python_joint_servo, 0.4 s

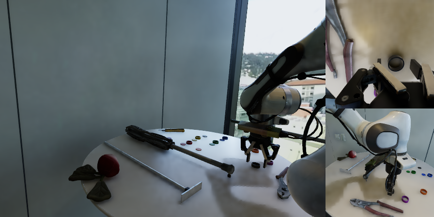R joints -33 -21 -15 -153 -8 134 45, 273 -288 19, 1 0 -100, 100 6 1, 62. Camera 18 470 347, 74 -66 -16, -66 -75 4
arm.servo_j([-0.568, -0.370, -0.254, -2.674, -0.137, 2.335, 0.783])
arm.gripper.move(0.062)

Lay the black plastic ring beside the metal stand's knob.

arm.servo_j([-0.568, -0.347, -0.252, -2.664, -0.135, 2.341, 0.793])
arm.gripper.move(0.022)
